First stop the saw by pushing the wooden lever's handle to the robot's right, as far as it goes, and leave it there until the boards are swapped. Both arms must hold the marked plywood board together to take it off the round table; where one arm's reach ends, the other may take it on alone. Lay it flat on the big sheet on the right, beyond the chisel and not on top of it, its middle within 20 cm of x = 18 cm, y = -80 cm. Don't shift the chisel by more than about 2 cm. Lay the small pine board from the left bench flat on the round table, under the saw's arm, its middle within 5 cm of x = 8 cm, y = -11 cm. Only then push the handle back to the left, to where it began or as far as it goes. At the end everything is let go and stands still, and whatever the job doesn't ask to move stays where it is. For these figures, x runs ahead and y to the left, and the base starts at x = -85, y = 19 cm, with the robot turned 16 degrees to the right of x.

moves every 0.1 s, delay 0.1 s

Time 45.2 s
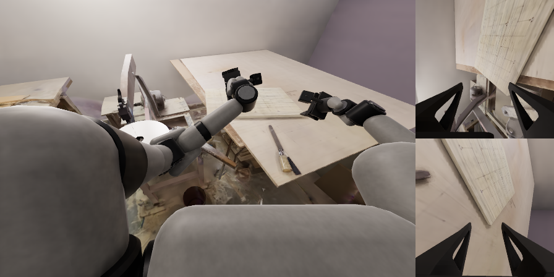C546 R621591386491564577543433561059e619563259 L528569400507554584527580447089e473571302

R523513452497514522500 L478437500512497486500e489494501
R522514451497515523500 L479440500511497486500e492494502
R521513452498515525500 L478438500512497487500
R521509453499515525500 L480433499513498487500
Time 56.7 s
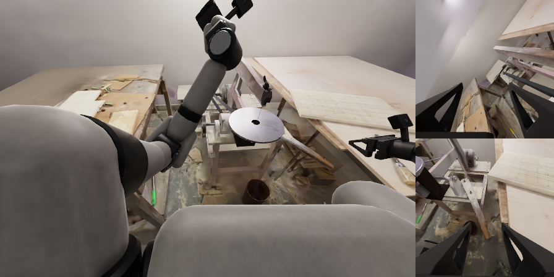C546 R648596338484555582598500519059e605587229 L511519400514517597561576477089e472570304

R500498500 L470526521495498506500e487506495
R500498500 L459541526493498507500e482510492
R500498500 L453551527491499508500e478513489
R500497500 L443556526490498509500e476513487
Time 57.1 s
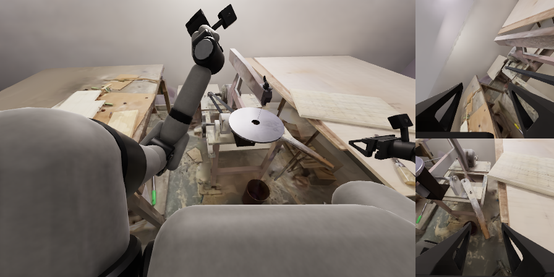C546 R648596338484555582598500519059e605587229 L499528408511523597556579475089e467572302

R500497500 L436562523489499510500e473513485
R500498500 L429567518488499510500e471513482
R500497500 L421572512487499510500e470513480
R500498500 L417573503487500509500e469512477
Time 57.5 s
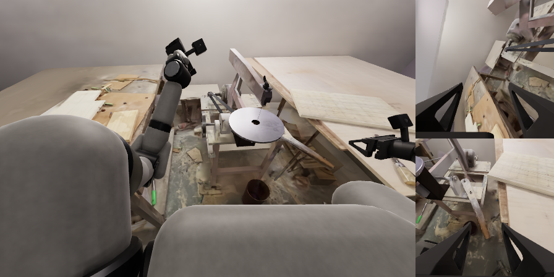C546 R648596338484555582598500519059e605587229 L472551417506536593545582465089e456578296

R500498500 L413571494487501509500e468511474
R500498500 L411568485488501509500e468508473
R500497500 L411563476488501508500e469506471
R500498500 L413556468489502507500e470504470
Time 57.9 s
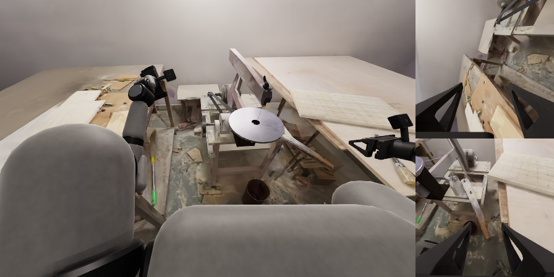C546 R648596338484555582598500519059e605587229 L437577414501550587534581453089e444582286

R500498500 L416546461490503507500e471501470
R500497500 L420537455491503507500e472498470
R500497500 L427528453493503507500e475496471
R500498500 L433519452494503507500e477494473
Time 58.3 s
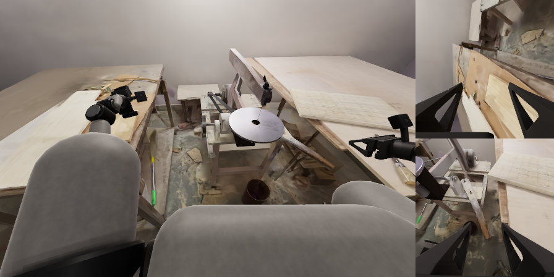C546 R648596338484555582598500519059e605587229 L404593399499559581524579443089e433583275

R500498500 L442512452494503507500e480492475
R500498500 L449505454495504507500e482491477
R500497500 L457500458496504506500e484490480
R500497500 L463497462497503506500e486490482
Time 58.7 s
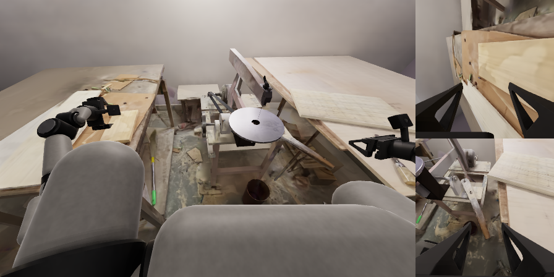C546 R648596338484555582598500519059e605587229 L381596381498563578513578438089e425581265

R500498500 L472495468498503505500e489491485
R500498500 L479495474498503504500e492492488
R500497500 L485496480498502503500e494493492
R500498500 L491498487e496495495
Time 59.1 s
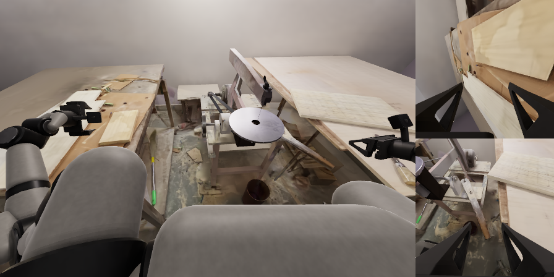C546 R648596338484555582598500519059e605587229 L371593369496563577504577437089e421579260

R500498500 L496500494e498496498
R500498500 L498502497
R500498500 L499501497
R500498500 L499501498
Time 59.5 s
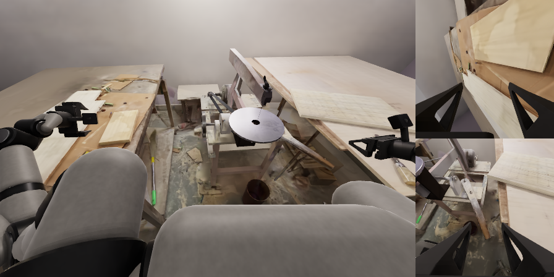C546 R648596338484555582598500519059e605587229 L369593368496564577503577436089e420578259

R500497500 L500501498
R500497500 L500500498
R500498500
R500498500
R500497500 L499498499
R500497500 L499498499
R500498500 L499498499
R500498500 L499498500
R500497500 L500497500
R500497500 L500497500
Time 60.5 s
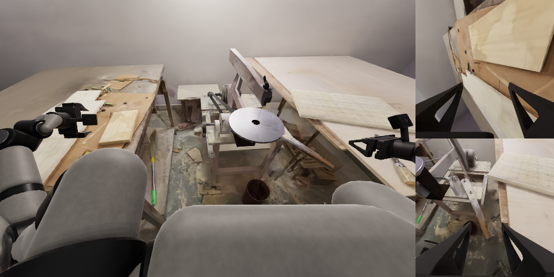C546 R648596338484555582598500519059e605587229 L369594367496564576504577436089e420578259

R500498500 L501497501
R500498500 L500497501
R500498500 L500497500
R500498500 L501497501
R500497500 L500497501
R500497500 L500498500
R500498500 L501497500
R500498500 L500497500
R500498500 L500498500
R500498500 L500498500
R500497500 L500497500
R500497500 L500497500
R500498500 L499502505499502500500
R500498500 L498508509497504500500
R500498500 L496513514496505500500
R500498500 L494513517496505501500
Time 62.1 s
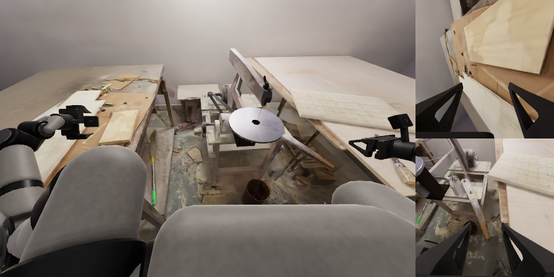C546 R648596338484555582598500519059e605587229 L369599369500567574502574433089e419575262

R500497500 L494511513498503502500
R500497500 L496507508
R500498500 L498508504
R500498500 L500514501
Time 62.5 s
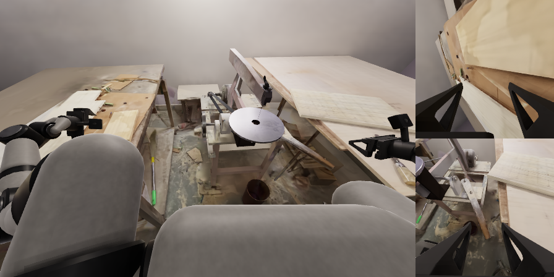C546 R648596338484555582598500519059e605587229 L367605372501569572498572431089e418567269

R500497500 L501507501
R500497500 L502500502
R500498500 L507497503500500500500
R500498500 L512497502500499500500
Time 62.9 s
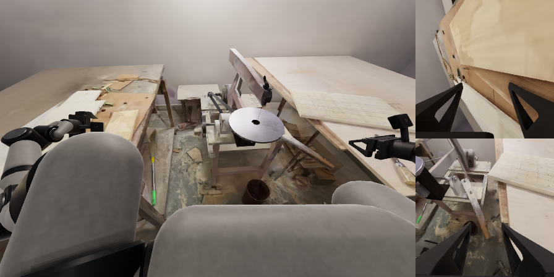C546 R648596338484555582598500519059e605587229 L367608372501570572498572430089e418568269

R500498500 L519499501500496499500
R500498500 L522506497499494499500
R500497500 L527509498498495498500
R500497500 L526509498498495498500
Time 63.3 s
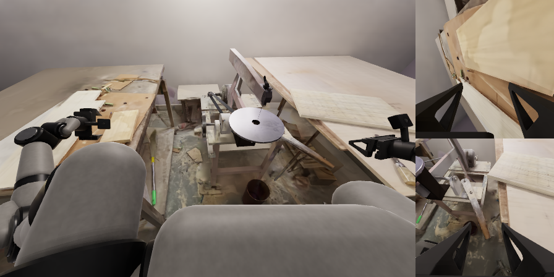C546 R648596338484555582598500519059e605587229 L373605374496569573501573431089e421577263

R500498500 L527508498499493498500
R500498500 L526508498499492499500
R500497500 L525509499498491499500
R500497500 L524509499498489498500
